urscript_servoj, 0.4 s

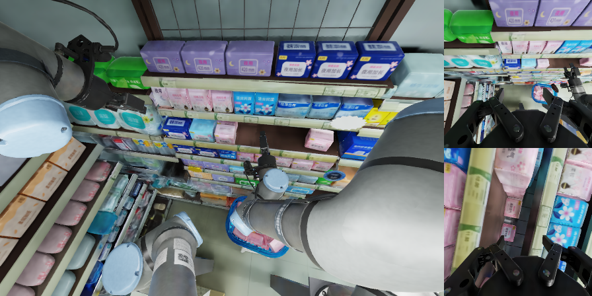R joints -33 -117 -128 -115 -43 76, 571 -31 101, 98 17 0, -4 22 97, 87. L joints -46 -54 -111 -84 71 40, 375 360 427, 47 -1 -88, -1 -100 0, 88. Camera 73 -4 764, 52 19 -83, 20 -98 -10
servoj([-0.5811, -2.0499, -2.2294, -2.0068, -0.7559, 1.3293]) # right
rq_move(2) # right
servoj([-0.8017, -0.9410, -1.9365, -1.4689, 1.2307, 0.6952]) # left
rq_move(0) # left

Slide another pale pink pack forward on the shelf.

servoj([-0.5809, -2.0518, -2.2293, -2.0056, -0.7562, 1.3293]) # right
rq_move(118) # right
